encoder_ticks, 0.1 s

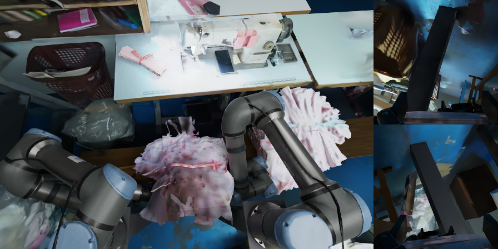R joints -76 -191 -128 31 150 93, 144 -149 -278, -37 81 -46, -91 -20 37, 88. L joints -28 -198 -113 -197 -78 151, 106 84 -263, -20 -84 -51, 95 -5 -30, 87. Camera 95 22 792, 38 -4 -92, -4 -100 3
1188,-127,590,2402,3760,3108,88,1731,-210,759,-191,1161,3769,87

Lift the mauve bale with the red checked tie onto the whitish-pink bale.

1187,-127,590,2402,3760,3107,88,1731,-213,757,-193,1157,3767,87
